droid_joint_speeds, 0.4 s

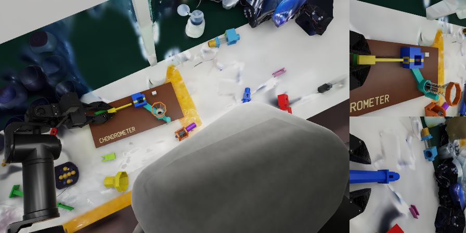R joints 35 -35 37 -113 -29 -21 -67, 239 -282 24, 74 -44 -51, -52 -86 0, 43. L joints -11 33 -11 -81 -11 -1 -81, 406 193 34, 0 -71 -70, -100 0 0, 16. Camera 145 34 873, 19 -7 -98, -34 -94 0

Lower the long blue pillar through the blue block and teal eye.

[-0.05, 0.01, -0.02, 0.05, -0.05, 0.00, 0.04, 0.54, 0.00, 0.00, 0.00, 0.00, 0.00, 0.00, 0.00, 1.00]
